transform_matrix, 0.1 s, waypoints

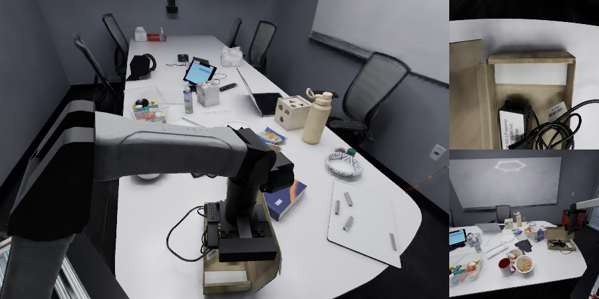R 386 -130 176, -6 -2 -100, -71 71 2, 74. Camera 126 -307 632, 62 51 -59, 66 -75 4
matrix: -0.703 -0.708 -0.057 0.386 -0.708 0.705 -0.024 -0.130 0.057 0.023 -0.998 0.176; gripper: 0.074

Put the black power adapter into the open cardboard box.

matrix: -0.705 -0.707 -0.052 0.385 -0.707 0.707 -0.029 -0.132 0.057 0.016 -0.998 0.178
